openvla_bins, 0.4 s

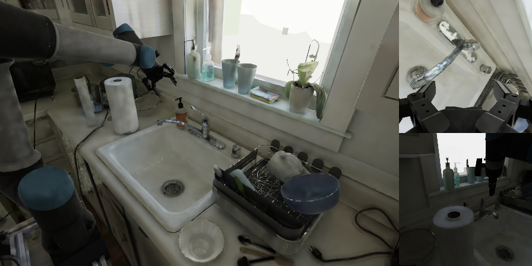R -142 -197 984, 57 72 40, 82 -45 -37, 85. Camera 665, 1 -84 -54

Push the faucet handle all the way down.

done
